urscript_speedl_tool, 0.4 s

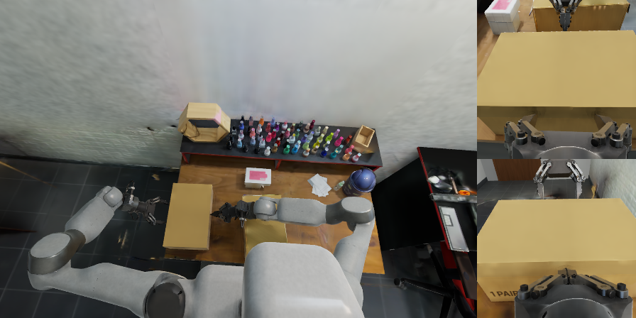R -113 1184 271, -80 60 3, 5 0 100, 0. L -327 1184 277, 69 72 -3, -2 -1 -100, 89. Camera 1296, 2 90 44, 100 -2 0

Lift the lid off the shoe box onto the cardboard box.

speedl(in_tool([0.075, -0.001, -0.054, 0.00, 0.00, -0.01]), a=5) # right
rq_move(255) # right
speedl(in_tool([0.065, 0.000, -0.067, -0.02, -0.01, 0.00]), a=5) # left
rq_move(0) # left
